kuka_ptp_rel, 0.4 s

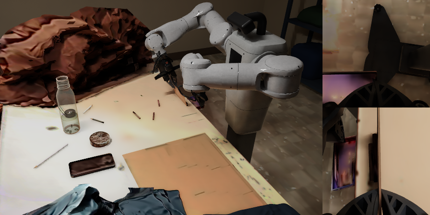R joints -51 11 33 -110 29 4 88, 194 -353 68, -34 39 -85, 94 12 -32, 2. L joints 5 -118 18 -83 -25 23 -60, 74 -253 -8, -29 -10 -95, -17 98 -5, 2. Camera 631 957 789, -23 -82 -52, -96 27 0

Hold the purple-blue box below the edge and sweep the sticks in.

R: GRIP(0.0)
L: PTP_REL {A1 1.61, A2 0.77, A3 -0.82, A4 0.46, A5 2.18, A6 -0.12, A7 -1.55}
L: GRIP(0.0)
